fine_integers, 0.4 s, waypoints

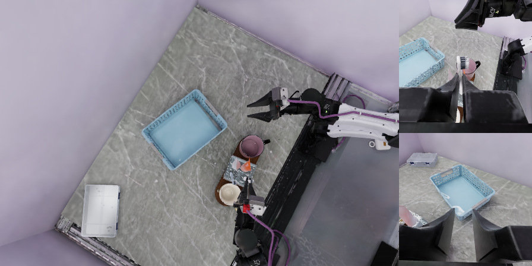R 299 -179 248, 85 52 -9, 53 -85 -1, 33. L 194 45 287, 36 -93 -10, -93 -36 8, 6. Camera 337 130 1233, 8 -15 -99, -86 -50 1
29859,-17890,24814,-19973,-5589,-18285,3300,19364,4533,28667,15879,-10025,13568,599

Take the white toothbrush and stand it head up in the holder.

29862,-17889,24830,-19966,-5590,-18292,3386,18717,4465,26853,15589,-10200,14159,0
